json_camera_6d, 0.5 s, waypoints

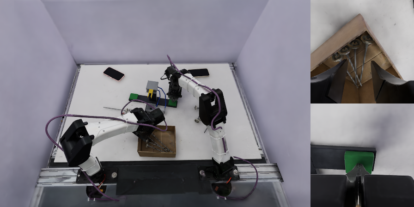R 112 -24 1059, 3 29 96, 99 13 -7, 0. L -40 155 897, -11 23 97, 59 -77 25, 44. Camera 926, 0 -53 -85
{"right": {"position": [0.112, -0.024, 1.059], "rotation": [0.148, -0.946, 0.288, 0.989, 0.134, -0.068], "gripper": 0.000}, "left": {"position": [-0.040, 0.155, 0.897], "rotation": [-0.799, -0.599, 0.049, 0.591, -0.768, 0.248], "gripper": 0.044}}

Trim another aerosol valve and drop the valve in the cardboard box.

{"right": {"position": [0.112, -0.018, 1.069], "rotation": [0.147, -0.944, 0.295, 0.989, 0.131, -0.075], "gripper": 0.000}, "left": {"position": [-0.042, 0.138, 0.879], "rotation": [-0.651, -0.748, 0.130, 0.757, -0.625, 0.190], "gripper": 0.045}}
